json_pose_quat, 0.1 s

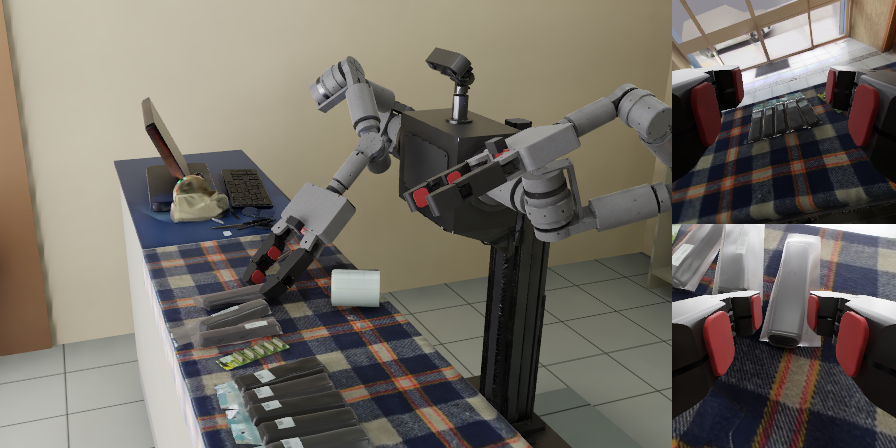R 554 73 27, 71 20 -67, 26 -96 -1, 66. L 340 495 349, 93 -2 -36, -14 -94 -31, 106. Camera 943 1679 786, -32 -88 -34, -94 34 0
{"right": {"position": [0.554, 0.073, 0.027], "rotation": [0.057, -0.906, -0.121, -0.402], "gripper": 0.066}, "left": {"position": [0.340, 0.495, 0.349], "rotation": [0.088, -0.812, 0.147, -0.558], "gripper": 0.106}}

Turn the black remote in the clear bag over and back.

{"right": {"position": [0.555, 0.073, 0.025], "rotation": [0.056, -0.905, -0.120, -0.403], "gripper": 0.070}}
